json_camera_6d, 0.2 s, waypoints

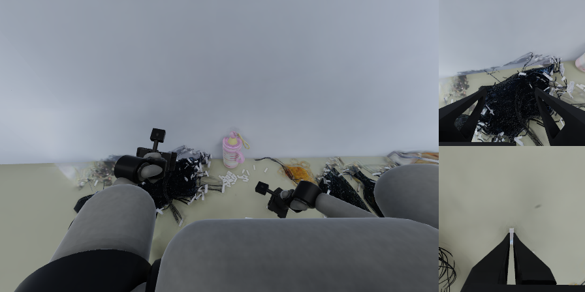R 220 266 662, -20 57 79, 55 -60 57, 6. L -235 43 618, -13 -7 99, 98 16 14, 89. Base. Camera 678, 0 -69 -72
{"right": {"position": [0.220, 0.266, 0.662], "rotation": [-0.810, -0.553, 0.195, 0.551, -0.605, 0.575], "gripper": 0.006}, "left": {"position": [-0.235, 0.043, 0.618], "rotation": [0.169, -0.984, -0.051, 0.977, 0.161, 0.138], "gripper": 0.089}, "base": [0.000, 0.000, 0.000]}

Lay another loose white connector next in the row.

{"right": {"position": [0.221, 0.265, 0.663], "rotation": [-0.812, -0.552, 0.188, 0.547, -0.608, 0.575], "gripper": 0.022}, "left": {"position": [-0.235, 0.044, 0.618], "rotation": [0.174, -0.983, -0.055, 0.975, 0.164, 0.148], "gripper": 0.089}, "base": [0.000, 0.000, 0.000]}
